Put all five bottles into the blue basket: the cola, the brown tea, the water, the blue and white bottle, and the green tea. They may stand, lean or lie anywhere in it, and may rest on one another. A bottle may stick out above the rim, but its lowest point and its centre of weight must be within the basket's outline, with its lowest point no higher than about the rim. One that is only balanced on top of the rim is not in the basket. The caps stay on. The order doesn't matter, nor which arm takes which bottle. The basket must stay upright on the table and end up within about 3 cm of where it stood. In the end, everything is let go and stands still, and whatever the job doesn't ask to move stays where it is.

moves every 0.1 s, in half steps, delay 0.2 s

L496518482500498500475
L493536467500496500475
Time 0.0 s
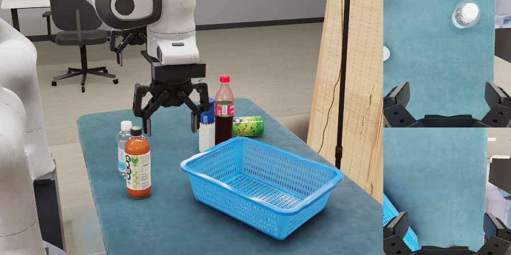C523 R490600475498600501403499475085e376514446 L460598597499600501403499477085e345514567

L490550453499496498478
L491550455499496498488
L491546456
L492548454500496500500
L492548454
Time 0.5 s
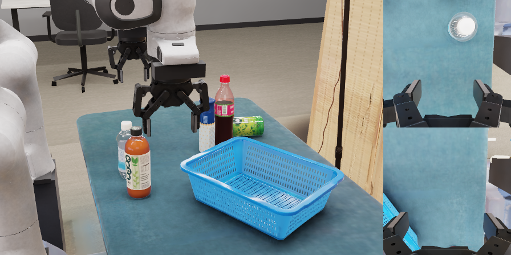C523 R490600475498600501403499475085e376514446 L457608588499600501403499475060e343515567

L491548455499496498500
L493544460497494499500
L495538466
L497530473
L500516483
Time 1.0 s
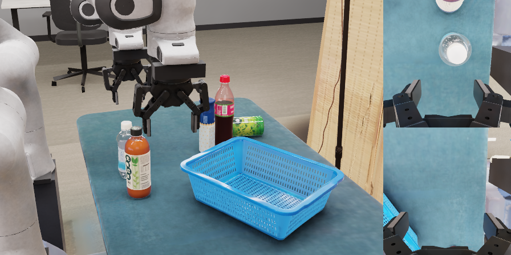C523 R490600475498600501403499475085e376514446 L455619577500600500404500471060e343515568

L499512485500498500500
L497512486
L496518482
L497516486499498498500
L500512489
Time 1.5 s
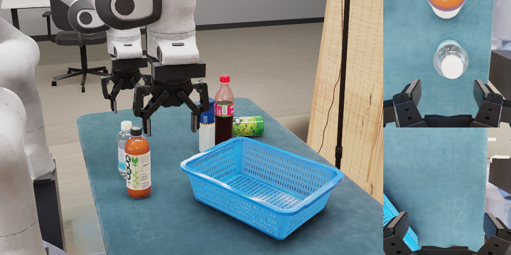C523 R490600475498600501403499475085e376514446 L454624573500600500405500470060e344514568

L499510490
L498512488
L500512489
L500508494
L501502496
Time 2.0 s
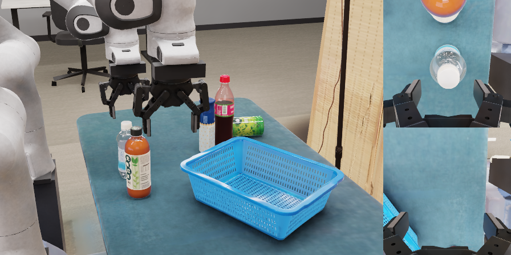C523 R490600475498600501403499475085e376514446 L454626570500600500405500470060e345514568

hold
hold
L499510498500498500491
L499518498500498500491
L499524498500498500494
L501520497
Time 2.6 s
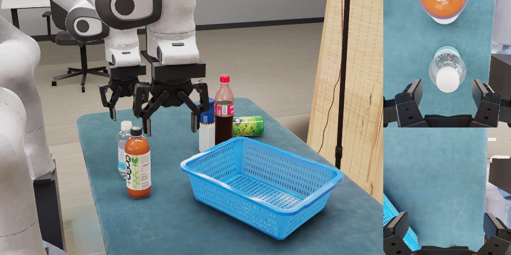C523 R490600475498600501403499475085e376514446 L454628570500600500405500469054e346514569

L501516497
L501514497
L499516498
L499514498
L499508498
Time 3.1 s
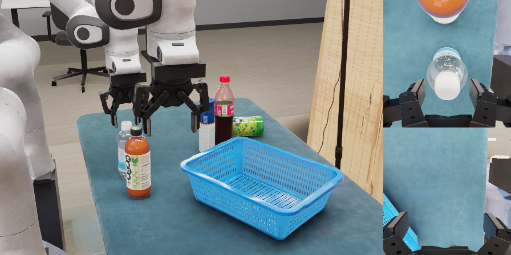C523 R490600475498600501403499475085e376514446 L454632569500600500405500468051e349512569

hold
hold
hold
L501500497500500500460
L502500499500500500460
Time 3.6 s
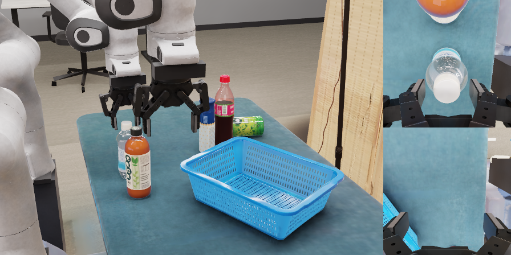C523 R490600475498600501403499475085e376514446 L453634569500600500405500468051e350512569

L502502499500500500460
L500502500499500503462
L500486500500500500471
L498472501500500500472
L501444502500500500472
